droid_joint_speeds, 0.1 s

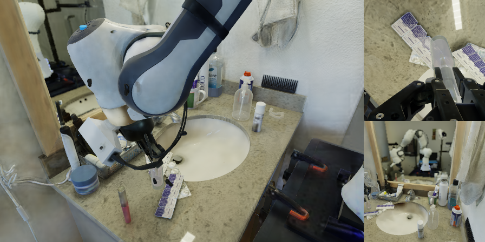R joints 41 23 -7 -117 -13 127 146, 464 269 124, -6 -30 -95, 97 -22 1, 21. Camera 127 571 511, 54 -66 -52, -78 -63 -1

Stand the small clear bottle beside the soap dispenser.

[0.00, 0.00, 0.00, 0.00, 0.00, 0.00, 0.00, 1.00]
